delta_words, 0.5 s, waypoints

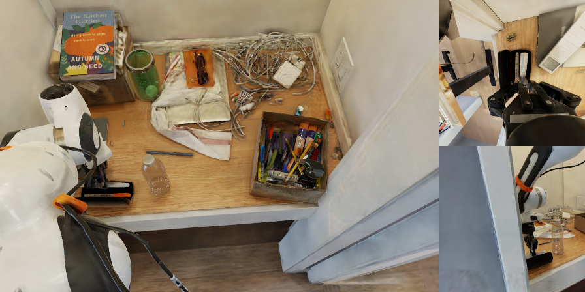R -337 891 338, 1 97 -23, 1 23 97, 13. Camera 943, 0 89 46, 100 0 0

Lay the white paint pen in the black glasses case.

R left 1 down 22 near 1 tipaway 0 close 13
